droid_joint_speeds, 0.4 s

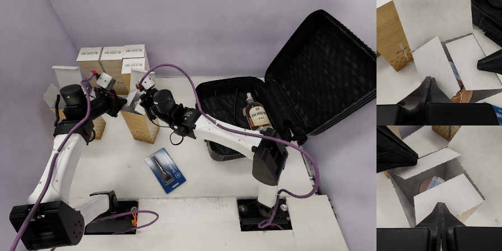R joints 56 110 94 0 9 2, 343 168 265, 66 70 -27, 73 -68 1, 0. L joints 5 66 56 -11 38 13, 360 246 276, 80 -54 -27, -56 -83 0, 0. Camera -108 10 852, 52 -2 -85, -1 -100 1

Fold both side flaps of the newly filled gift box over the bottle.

[0.01, 0.02, 0.00, 0.03, 0.01, 0.00, 1.00, -0.09, -0.07, -0.31, 0.27, -0.07, -0.03, 1.00]
